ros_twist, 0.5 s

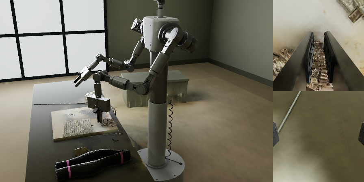R 615 -435 144, 73 -1 -69, 1 -100 3, 94. L 523 211 68, -1 1 -100, 63 -77 -1, 11. Base. Camera 799 1881 898, -29 -89 -34, -95 31 0

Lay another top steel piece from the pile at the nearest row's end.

right_twist: {linear: {x: 0.000, y: 0.000, z: 0.000}, angular: {x: 0.00, y: 0.00, z: 0.00}}
right_gripper: {position: 0.094}
left_twist: {linear: {x: 0.120, y: -0.046, z: -0.002}, angular: {x: -0.02, y: 0.00, z: -1.12}}
left_gripper: {position: 0.005}
cmd_vel: {linear: {x: 0.000, y: 0.000}, angular: {z: 0.000}}
